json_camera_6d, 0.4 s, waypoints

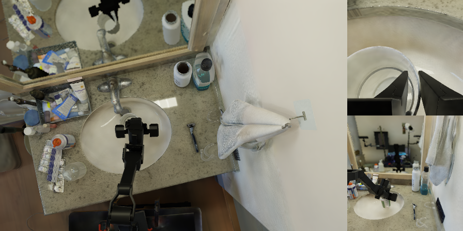R -162 25 1389, -5 -61 79, 100 -3 3, 8. Camera 1400, 0 -7 -100
{"arm": {"position": [-0.162, 0.025, 1.389], "rotation": [-0.003, -0.791, -0.612, 0.999, -0.031, 0.034], "gripper": 0.008}}

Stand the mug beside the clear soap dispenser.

{"arm": {"position": [-0.185, 0.088, 1.269], "rotation": [-0.007, -0.752, -0.659, 0.981, -0.134, 0.143], "gripper": 0.000}}
